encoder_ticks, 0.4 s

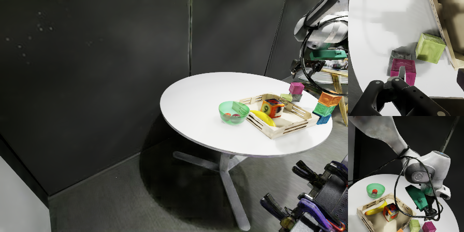R joints -21 42 -29 -90 27 135 -18, 524 -526 176, 13 -12 -99, 66 75 0, 76. Camera 198 525 542, 69 -46 -56, -57 -82 -4
1804,2526,1718,1024,2357,3582,1845,76

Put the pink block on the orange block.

1734,2636,1727,1210,2364,3495,1886,76
